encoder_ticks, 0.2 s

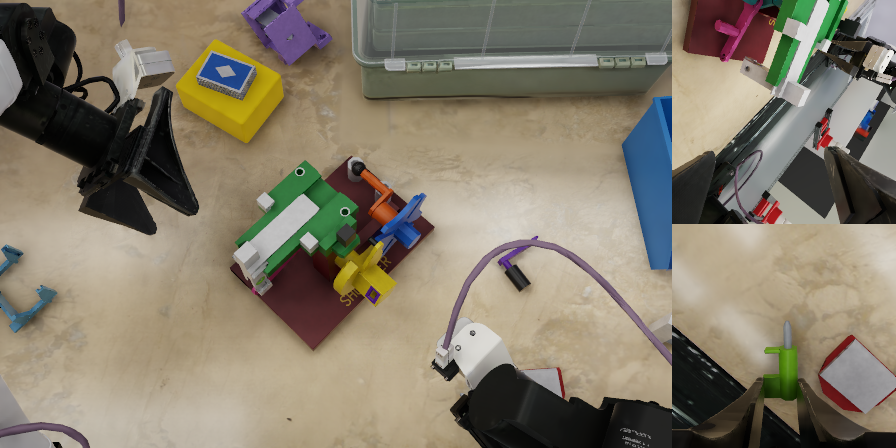R joints 63 47 21 -35 10 16, 89 -157 41, 34 35 -87, 71 -71 0, 26. L joints -1 113 95 -86 48 15, 290 184 174, -19 -74 -64, -8 -64 76, 89. Camera 1 1 849, 38 1 -93, 0 -100 -1
2769,2581,2284,1653,2163,2235,26,2042,3328,3126,1069,2598,2213,89

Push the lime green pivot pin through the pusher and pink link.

2777,2690,2369,1672,2203,2330,0,2042,3328,3126,1069,2598,2213,90
